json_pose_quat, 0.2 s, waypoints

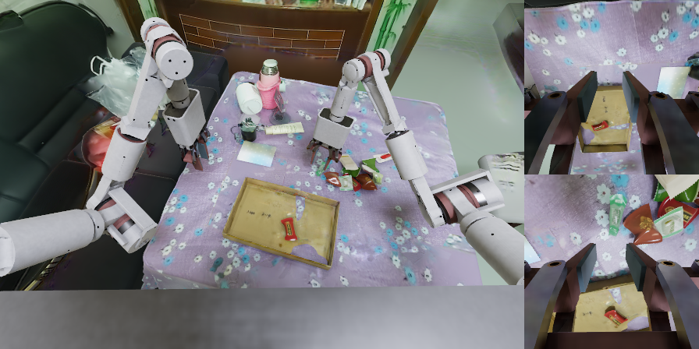R 568 -193 89, -1 1 -100, -53 -85 0, 35. L 498 145 197, 1 -1 -100, 96 -30 1, 30. Base. Head 0 57. Camera 117 1 716, 54 -2 -84, -1 -100 1
{"right": {"position": [0.568, -0.193, 0.089], "rotation": [0.004, -0.962, 0.274, 0.004], "gripper": 0.035}, "left": {"position": [0.498, 0.145, 0.197], "rotation": [0.006, 0.805, 0.594, -0.001], "gripper": 0.030}, "base": [0.000, 0.000, 0.000], "head": [0.000, 0.999]}

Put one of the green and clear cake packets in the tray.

{"right": {"position": [0.603, -0.229, 0.072], "rotation": [0.003, -0.945, 0.328, 0.004]}, "left": {"rotation": [0.006, 0.804, 0.594, 0.000]}}
